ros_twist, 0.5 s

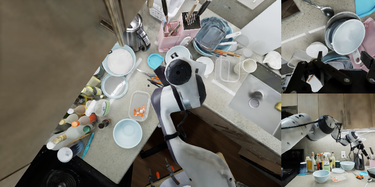R 790 -278 228, 13 -44 -89, 99 15 7, 84. Camera 718 3 861, 5 -3 -100, -44 -90 0

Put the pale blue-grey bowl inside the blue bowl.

twist: {linear: {x: 0.000, y: 0.002, z: -0.001}, angular: {x: -0.01, y: -0.01, z: 0.01}}
gripper: {position: 0.084}
